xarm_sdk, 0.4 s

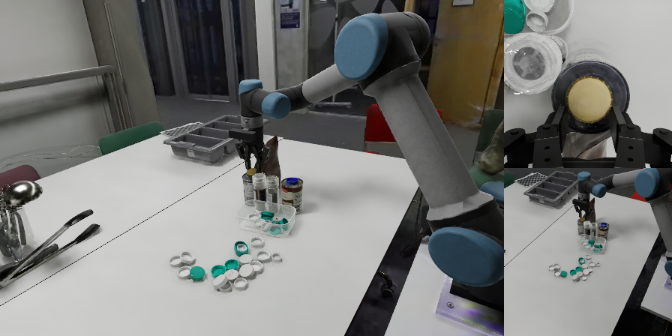R 721 -98 142, 4 -1 -100, 99 12 3, 35. Camera 69 754 617, 56 -72 -41, -80 -59 -6
arm.set_servo_cartesian([721.5, -98.3, 141.9, 178.0, 0.9, 96.7])
arm.set_gripper_position(346)

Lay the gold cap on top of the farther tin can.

arm.set_servo_cartesian([721.5, -98.2, 140.6, 178.4, 1.1, 96.7])
arm.set_gripper_position(482)
